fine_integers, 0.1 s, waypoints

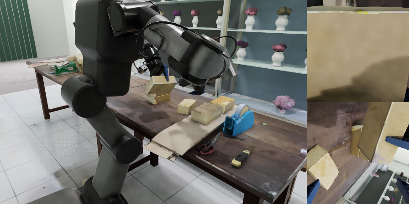R 329 -126 208, 12 85 -52, -12 53 84, 100. L 292 17 173, -14 -74 -65, -4 66 -75, 88. Camera -419 -903 514, 54 77 -36, 82 -57 0
32946,-12578,20809,-773,26045,14444,9993,29243,1693,17344,-300,-27342,12308,8838

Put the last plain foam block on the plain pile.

31367,-8594,22792,550,23166,19862,10086,31949,3787,20515,210,-25054,17538,8418
